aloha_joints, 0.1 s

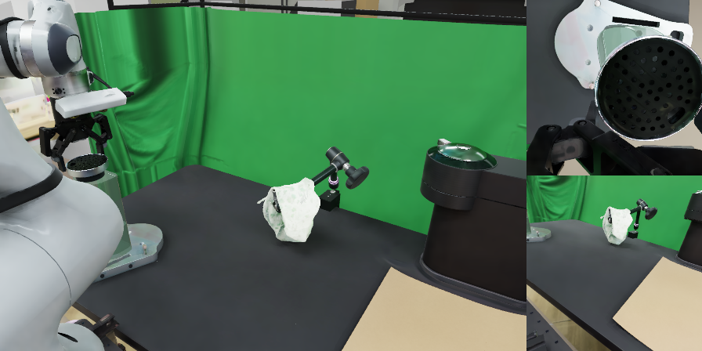R joints -65 -14 119 -120 16 126 -42, 307 472 256, 0 1 -100, -100 5 0, 83. Camera -87 -360 635, 71 55 -44, 62 -79 0
[-1.128, -0.242, 2.075, -2.095, 0.288, 2.202, -0.741, 1.00]

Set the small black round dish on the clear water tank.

[-1.174, -0.319, 2.118, -1.994, 0.344, 2.148, -0.754, 1.00]
